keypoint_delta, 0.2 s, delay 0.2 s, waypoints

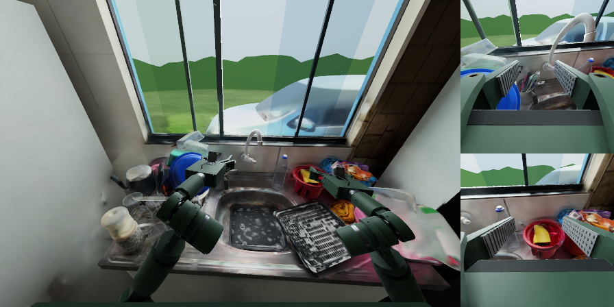R 398 393 496, 16 31 94, 99 0 -17, 81. L -31 328 501, 25 27 93, 97 0 -26, 60. Base. Camera 631, 0 53 85, 100 0 0

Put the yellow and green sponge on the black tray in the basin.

R500500500504501499496501501 L500500500495500502504500500 B512504500
